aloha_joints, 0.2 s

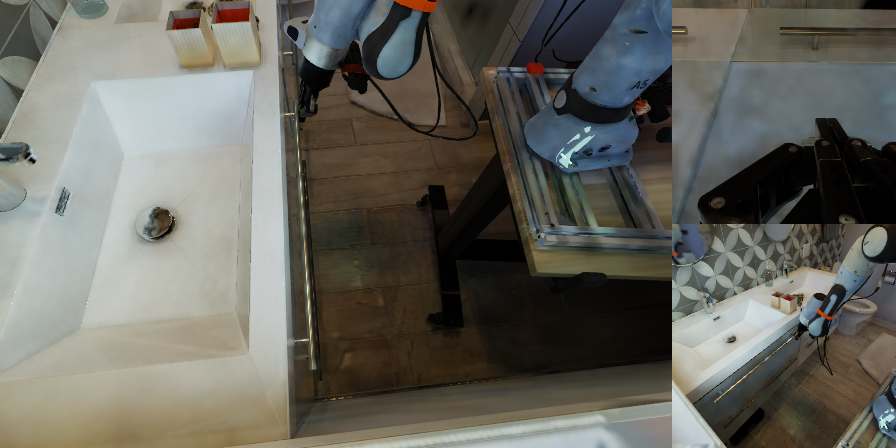R joints -25 36 12 -130 -23 185 -1, 586 -71 -135, 33 5 -94, -15 99 0, 1. Camera 473 512 435, 2 -45 -89, -100 -5 0
[-0.433, 0.620, 0.207, -2.278, -0.403, 3.227, -0.013, 0.01]

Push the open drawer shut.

[-0.419, 0.615, 0.206, -2.272, -0.401, 3.219, 0.002, 0.00]
